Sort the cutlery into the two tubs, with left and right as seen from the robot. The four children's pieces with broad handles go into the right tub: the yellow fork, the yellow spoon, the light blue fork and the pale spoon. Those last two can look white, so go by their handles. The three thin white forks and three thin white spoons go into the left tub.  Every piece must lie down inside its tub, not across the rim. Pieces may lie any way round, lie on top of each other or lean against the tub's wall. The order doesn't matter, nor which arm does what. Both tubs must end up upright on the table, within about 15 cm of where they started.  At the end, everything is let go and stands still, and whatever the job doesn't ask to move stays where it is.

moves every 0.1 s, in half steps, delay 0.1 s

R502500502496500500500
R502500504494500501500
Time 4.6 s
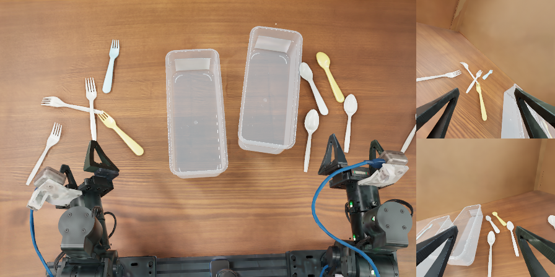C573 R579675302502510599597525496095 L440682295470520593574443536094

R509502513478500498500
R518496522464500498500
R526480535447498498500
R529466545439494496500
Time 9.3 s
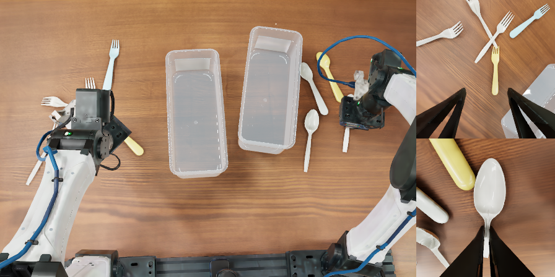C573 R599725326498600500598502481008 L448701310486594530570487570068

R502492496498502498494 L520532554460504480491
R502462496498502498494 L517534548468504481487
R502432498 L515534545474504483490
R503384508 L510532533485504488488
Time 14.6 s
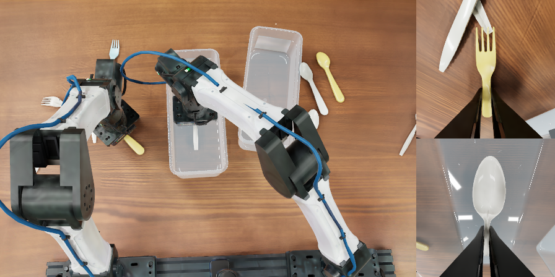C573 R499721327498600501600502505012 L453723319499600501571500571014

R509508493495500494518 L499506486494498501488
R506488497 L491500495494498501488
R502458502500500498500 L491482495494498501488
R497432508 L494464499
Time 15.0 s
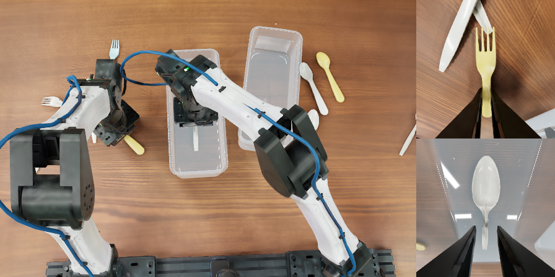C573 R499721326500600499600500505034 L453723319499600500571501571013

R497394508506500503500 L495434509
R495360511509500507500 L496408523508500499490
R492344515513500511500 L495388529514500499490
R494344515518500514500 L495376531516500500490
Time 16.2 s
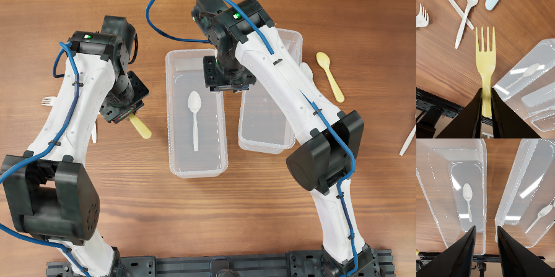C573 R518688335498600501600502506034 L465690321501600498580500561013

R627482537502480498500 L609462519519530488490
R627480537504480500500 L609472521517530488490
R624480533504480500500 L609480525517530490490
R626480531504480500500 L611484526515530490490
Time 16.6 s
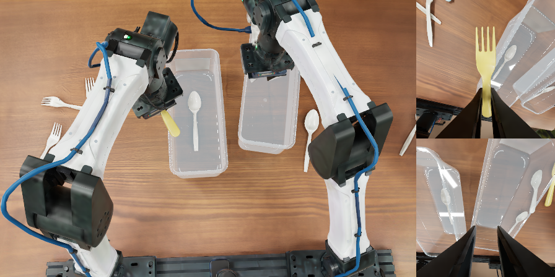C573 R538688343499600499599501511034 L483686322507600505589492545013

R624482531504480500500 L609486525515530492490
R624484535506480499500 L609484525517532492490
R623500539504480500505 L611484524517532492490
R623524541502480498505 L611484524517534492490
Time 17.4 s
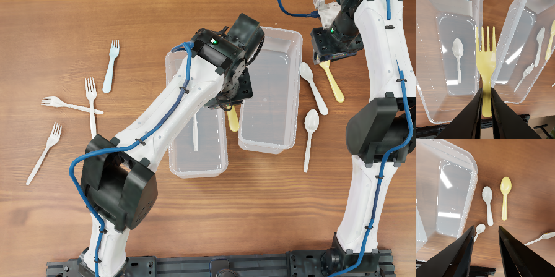C573 R578695357499600503598500521038 L520687328517598514598482511013

R577622506490482497500 L607484523522534496490
R556610496490486499500 L603484523522534498490
R533576488490490499500 L583486521518528498490
R521552486492492499500 L562486520516524500490
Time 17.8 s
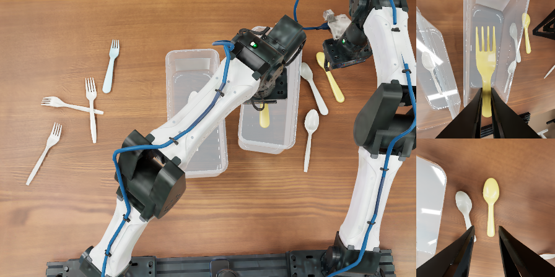C573 R589712361499600502597501526038 L539686330523596518597478492013

R515534486494494499500 L534486517512516503490
R514526484494496499500 L518486514512510503490
R514522484494498499500 L505486510510506501490
R515520486 L501486510508504501490
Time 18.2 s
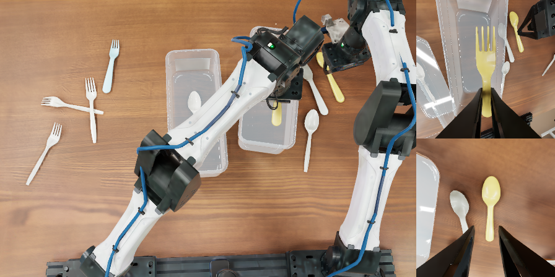C573 R589715361499600501596501528038 L545687331525595519596478484013

R513520487 L501486508508504501490
R513520487 L501486508508502501490
R513516489 L499486508508502501490
R511508493 L501486508506502499490
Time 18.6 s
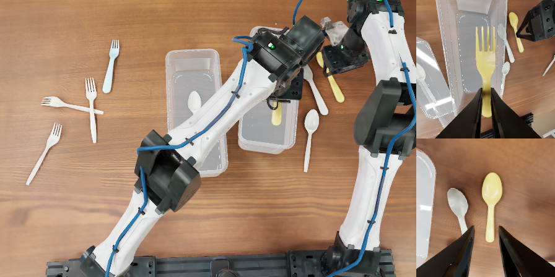C573 R590716360499600499596501529038 L545687332524595520596479484013

R508504497 L501486506
L502488504
L500494502
L500494500
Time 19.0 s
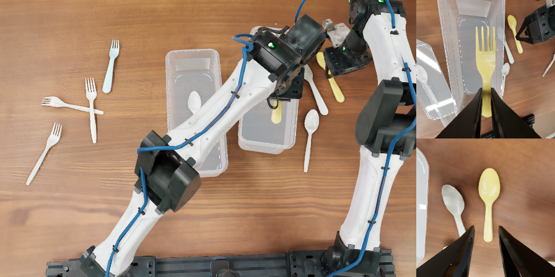C573 R591717359499600499596501529038 L545686332524595521596479482013

L500494500
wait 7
R500512498 L500496500504500500490
R502524496 L498496500508498499490
R503530492 L492500497507496509490
R505528491 L483498490504494522490
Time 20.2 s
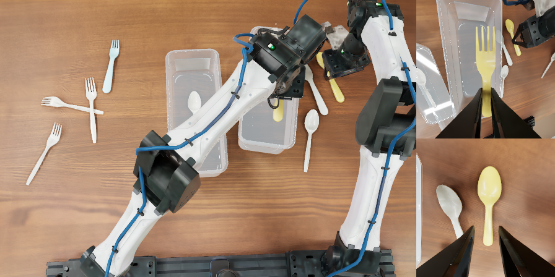C573 R591720359499600499596501529038 L546686334525594524596479482013

R506524495 L483526494503494526490
R506522497 L493566507503492524490
R504518500500500502494 L486634505491492527490
R502520498500500502494 L482670502483492526490
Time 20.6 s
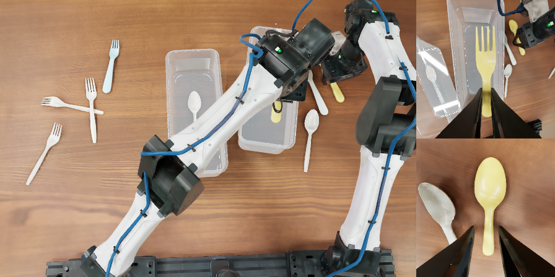C573 R591725358499600499596501529037 L545685333517594528598488482013

R502516498500500502486 L481676494479494526490
R504516496498500500489 L481662490478494524490
R503516494496500500485 L483624494484494518490
R507516491496500498489 L483598494486496516490
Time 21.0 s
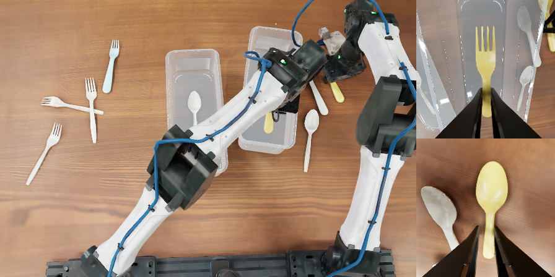C573 R591725359498600500596502529021 L545706333508597522599496483013

R507514491496500498482 L483580494489496513490
R507514491496500496486 L485572494491496511490
R508510495496500496488 L485564496493496509490
R508504497496500496488 L483562494491496511490
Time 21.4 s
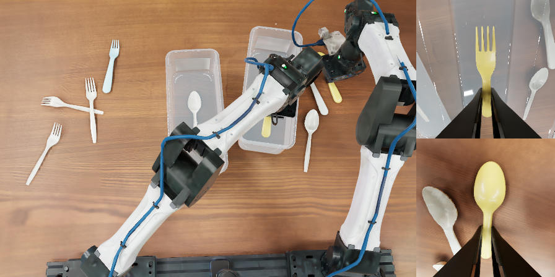C573 R590725359497600501596502529014 L545712333506598520599497484013

R510488497496500496488 L481560490491496511523
R510470501 L483554492491496511523
R509440505 L487532491493496509516
R506412515506500499490 L491514493493496509500
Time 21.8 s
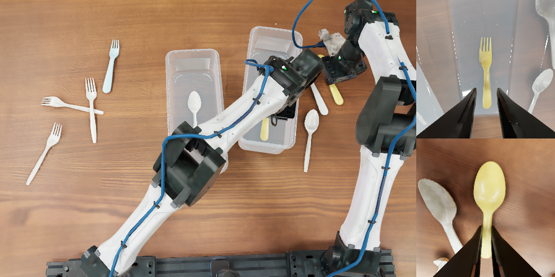C573 R591724357498600496596503529014 L545714333505598519599498484034

R505390526514500499490 L494496497497496506500
R505382526516500498490 L498482502
R505374524520500498490 L496466498502496500500
R505368526524500497490 L498450498504496498500
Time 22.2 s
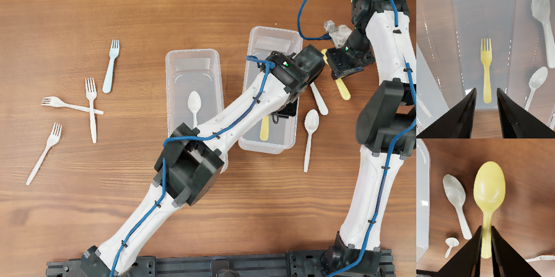C573 R591713357499600494596503529014 L544710332504598518599499484034

R502368520524500497490 L496432498506496495500
R502362522528500497490 L500402502513496489500
R494378517528502499490 L505388506516498484500
R485394510528506499490 L502378504518498482500
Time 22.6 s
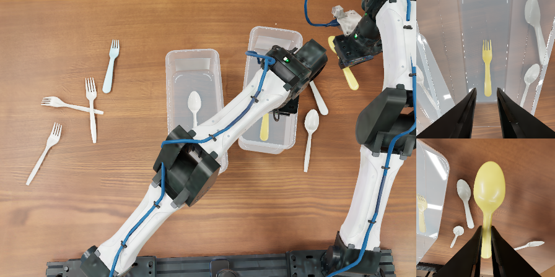C573 R592701358499600498596501529014 L544703332505598520599498484034

R462414498518512500490 L490392505517498486500
R442428486508516503490 L479410506513498491500
R417444479502520504490 L443438516504498500500
R403452476500524504490 L414462523495498509500
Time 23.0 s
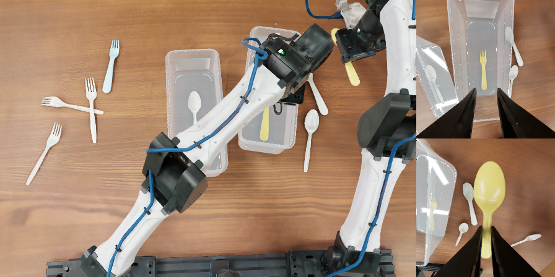C573 R588695357500600502597500524014 L544687333513595527598491483034

R401450472502528502490 L374480543489496513500
R402448470504530502490 L357482555491496511500
R406446468506532501490 L351484556491500507500
R406446470508534501490 L350484544489504507500
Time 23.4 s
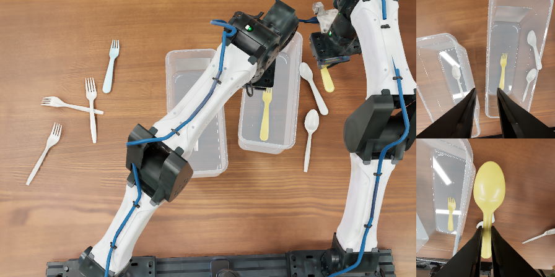C573 R574695353500600496599501515014 L524685341505597523599498488034

R406450470508534501490 L353490536486506505500
R407452472510534501490 L355498535486508505500
R409458473512534503490 L355500535490508503500
R411462473512532503490 L357498537494508501500
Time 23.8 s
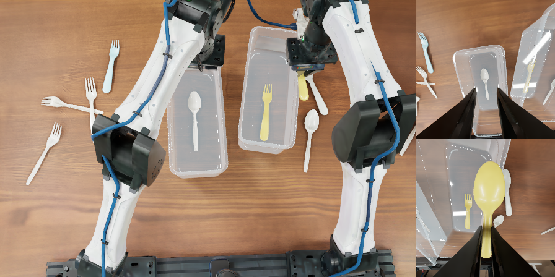C573 R560695347501600493600499502014 L498684350500598518600502491034

R423466476512530503490 L357498539496508498500
R433468479510526503490 L359498539498510498500
R454466485510520503490 L360514543500510498505
R469460491511516505490 L362542547496510498505
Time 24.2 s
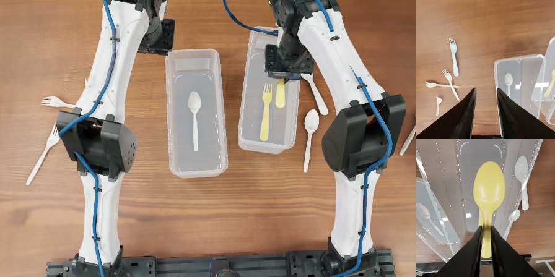C573 R549697344502600494599498490014 L472681357499598519600503492035

R480456498513510505490 L368590546490510499500
R484452500513506505490 L374620543488508499500
R484452500513504505490 L401638533486508497500
R484452498513502505490 L425648516481508496500
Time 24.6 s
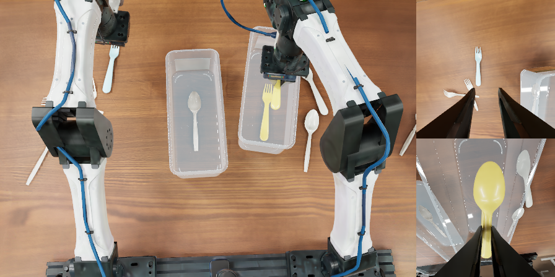C573 R548698343502600493599497485014 L449690366497598521600505492038

R484454498513502505490 L464648500477508494500
R486460499511500505490 L489642489477508494500
R490476499506500503490 L501610486479506492500
R494494501 L504584481481504492500
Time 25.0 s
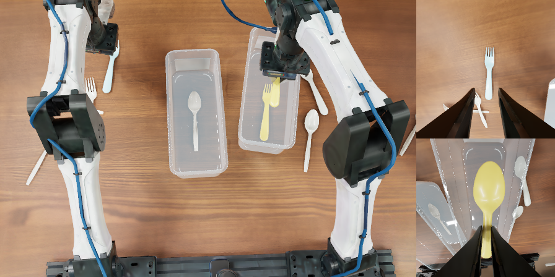C573 R546692343501600499599499485014 L441706369497599517599505489038

L503560486485502494500
L503544488489500493500
L501538488491500495500
L501538488491500495500
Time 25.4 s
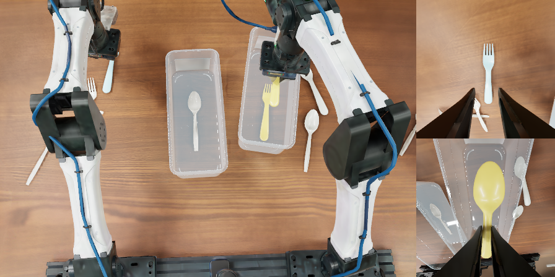C573 R546691343500600499599499484014 L441710369498599514599504488038

L501538486489500495500
L503536486489500493500
L501534488491500495500
L499528488491500495500
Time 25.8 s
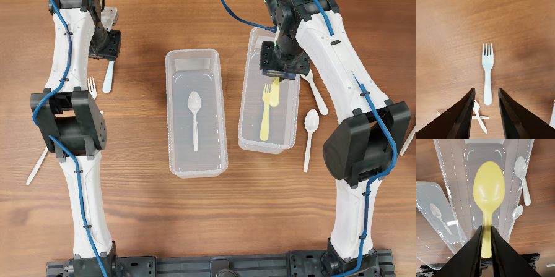C573 R546691343500600499599499485014 L441712369499599513599503487038

L499518492
L500508496
hold
L500494502
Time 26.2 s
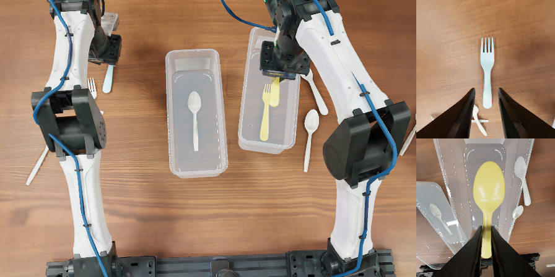C573 R546691343500600499599499485014 L441716367500600510599501488038

L500494502
L500494502
L498494504
L500494502
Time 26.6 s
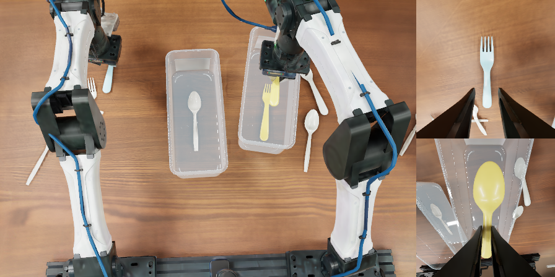C573 R546691343500600500599500485014 L441716367501600509599501488038

L500494502
L500494502
R502504500 L500494504
R502504500 L500494502
L498494504
R502504500 L500496504
L500496502
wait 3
R502538496 L501506492498498500500
R501572492 L503514486494498501500
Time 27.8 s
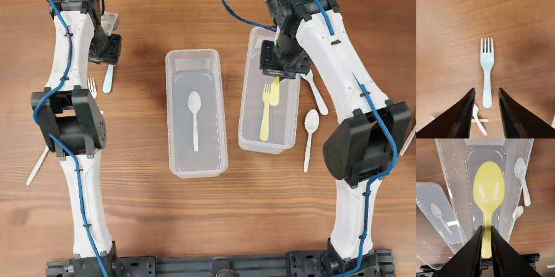C573 R546692344500600501599500485014 L441716367501600510599501488039

R506606477494500499490 L502526480490498501500
R505610471494500499490 L504530479492498501500
R501596476 L502536482492498501500
R498584478 L503536488494498501500
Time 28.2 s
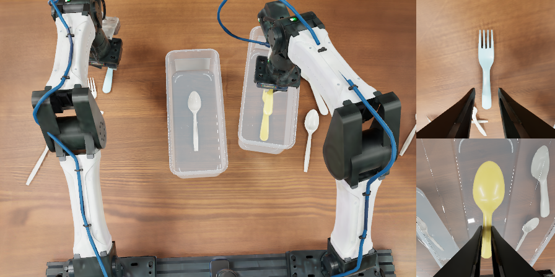C573 R546710344500600501599500485014 L442719365501600506599500487039

R498564480 L502526498500498502494
R498556478492500497490 L501530494498498502494
R500550478492500497490 L503524490496498502486
R500546482494500499490 L501512494498498502489
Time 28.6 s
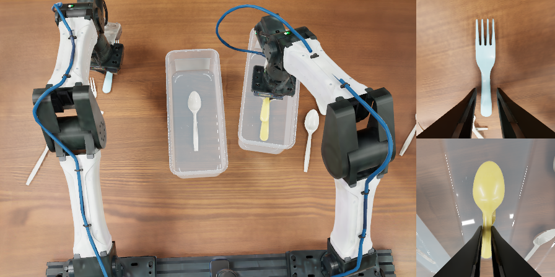C573 R545719344500600502599501485014 L442723365501600505599500488031

R502540480494500499490 L502508496498498502485
R502534480494500499490 L502508496498498502490
R504526481494500499522 L502508496498498502483
R504524479492500497522 L502506496498498502486
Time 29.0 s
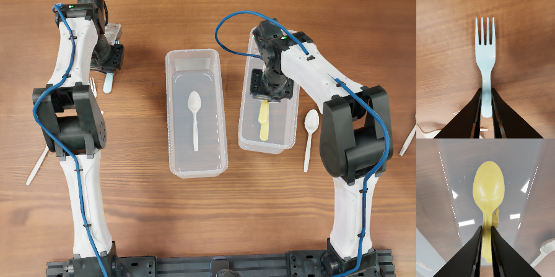C573 R545722344499600502599501485015 L442723365501600505599500488015

R503500486492500497516 L500500504500498502487
R501472492494500497500 L497492512502498502487
R496440500 L497462514506498501487
R493416511 L497434514510498501490
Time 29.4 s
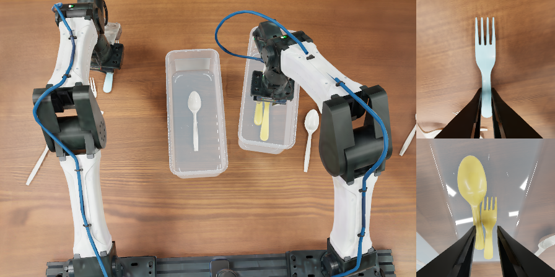C573 R545721342501600498599499485034 L442722365501600506599500488014

R493386511 L509394507512498501490
R493356511506500503500 L517352508518500500490
R496344517513502505500 L545312509528500499490
R498348516515502504500 L575290508536502498490
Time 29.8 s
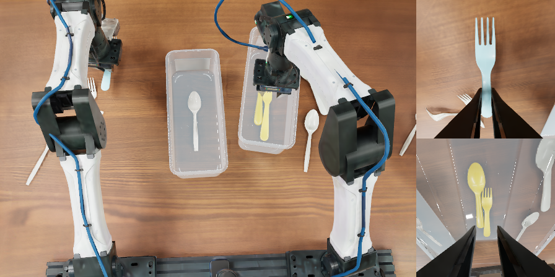C573 R545706341502600493599497486034 L442713363501600504599499489014

R521380506512504503500 L610308492534502494490
R544412501512508503500 L629338482529502493490
R587450485506512501500 L635392466517500490490
R626462477506518501500 L634438456505498489490
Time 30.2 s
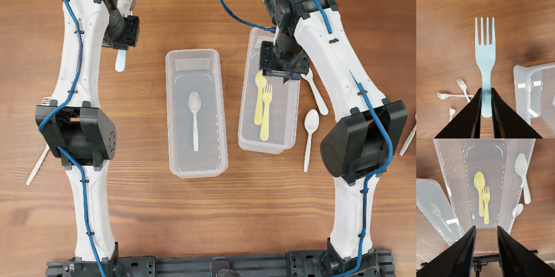C573 R547690342501600496599499484034 L460687362503598519599500486014

R653476464504520502500 L630470452499496490490
R657490459504520502500 L630482454499494490490
R654510456502518500500 L630476454505494491490
R652524454502516500500 L630468456509494491490
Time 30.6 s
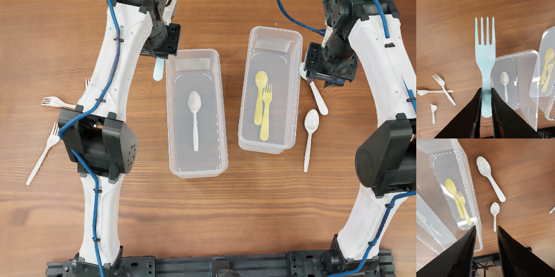C573 R572689338500600498596500470034 L483686355506599516599497484014

R652532452502514500500 L628462456513494491490
R652536450500514500500 L626464457513494491490
R650536450500514500500 L624468457513492493490
R650536450502514500500 L622470459515492492490
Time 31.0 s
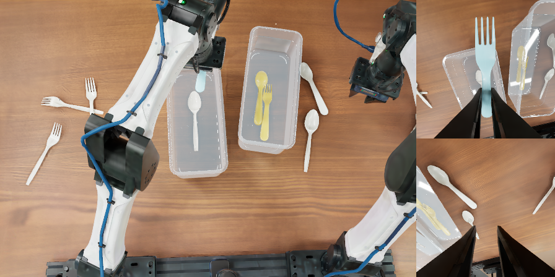C573 R598697333499600498591500458034 L506685348511598519598493482014

R648542450500514500505 L623474461515492492490
R645550448498514500505 L619478461515492492490
R635562449494512501500 L613486468515492492490
R628568452494512503500 L612492478517492492490
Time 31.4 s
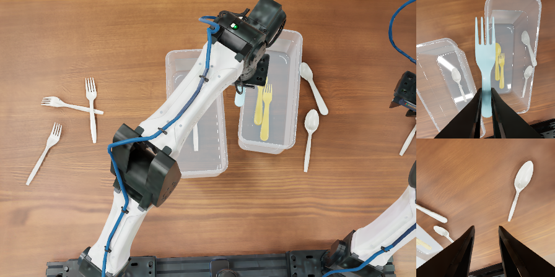C573 R624703327500600501585500448038 L528684339514596525598491480014

R599560465496508502500 L585506489512492495490
R579550482500504500500 L562514495510492497490
R548536493 L533508505508492499490
R526530497 L515498510506494499490
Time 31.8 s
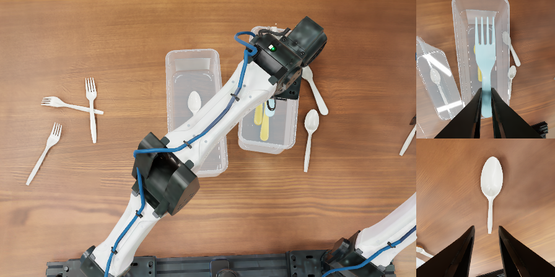C573 R640714321498600498582501442038 L543685334517594529597488480014

R514520499 L505496514506494499490
R507516493 L503498512
R505514489 L501500510
R505512487 L501500510
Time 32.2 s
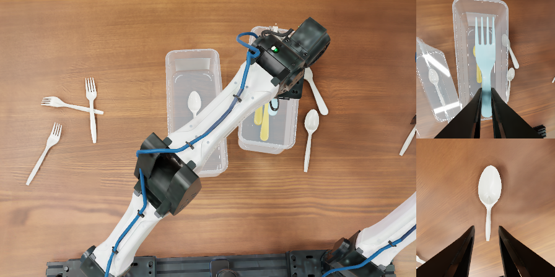C573 R641716323500600500583500444038 L543685335517594531598488482014

R503510488 L503498508
R503510488 L503500506
R503512488
R503510488
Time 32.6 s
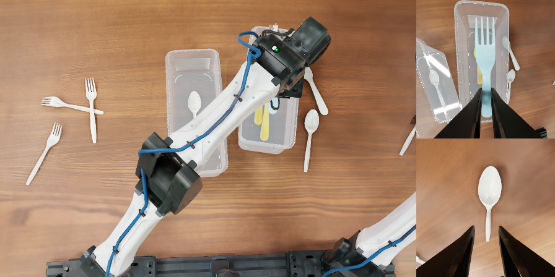C573 R642716323500600500583500444038 L544685336516593532598489483014

R501510488
R497508490
R497504494
hold
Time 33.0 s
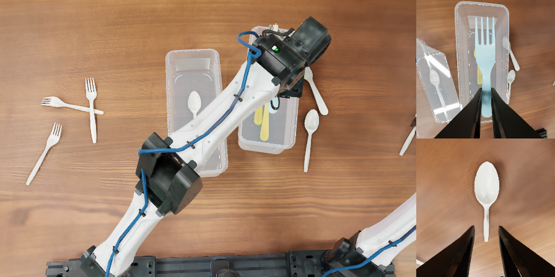C573 R642717321499600499582501443038 L544685336516593533598489483014

hold
hold
R493514493 L502498498504502498490
R488526485 L502498498505502493490
R484534482 L496502484496502502490
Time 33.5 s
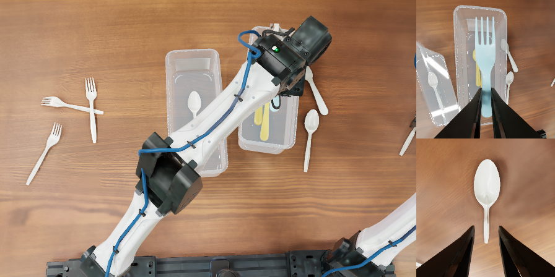C573 R641720321499600499582501443038 L545686337518592534598488483014

R488530485 L495484476491500507490
R495522494 L502494480492500505490
R498518496 L507538489490500505490
R498520498502502498494 L497596486483498514490
